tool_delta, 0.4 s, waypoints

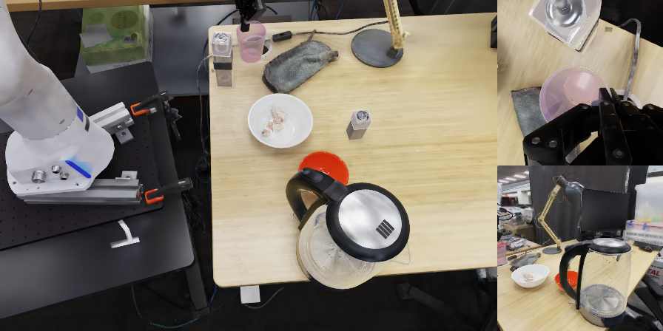R -11 588 693, -14 97 -18, -46 10 88, 5. Camera 709, 0 89 45, 100 0 0

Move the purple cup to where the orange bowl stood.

R499447481500500500495
